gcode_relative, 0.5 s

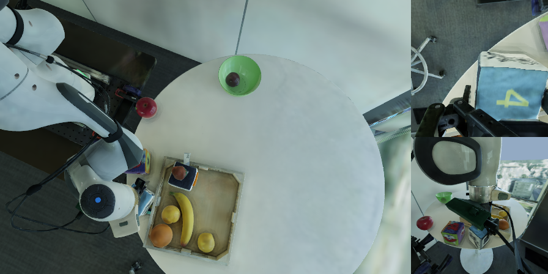R 412 -258 66, -1 -2 -100, 11 99 -2, 88. Camera 610 -154 977, -8 19 -98, 92 40 0

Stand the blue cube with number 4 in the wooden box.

G91 G1 X-0.5 Y0.1 Z-1.0
